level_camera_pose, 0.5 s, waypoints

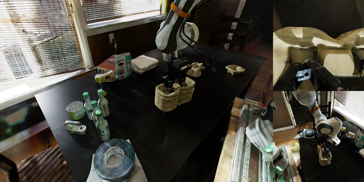R 200 430 594, 18 95 -24, -86 3 -51, 63. Camera 540, -2 58 81, 100 4 0
R550607399518595476414503449063

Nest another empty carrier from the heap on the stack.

R550611399516595474414501448023
